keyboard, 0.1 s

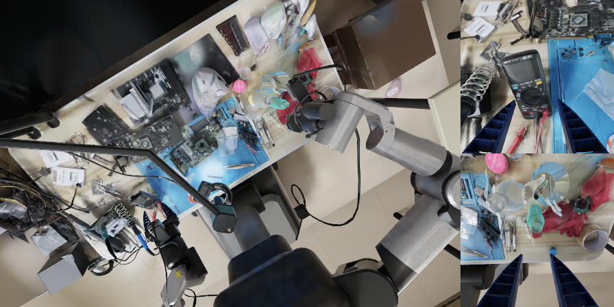R 337 798 -98, 5 100 -4, 87 -2 50, 39. L -144 926 -458, -42 73 54, 85 12 51, 61. Camera 1003, 15 95 -26, 99 -15 0

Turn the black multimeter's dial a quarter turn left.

-
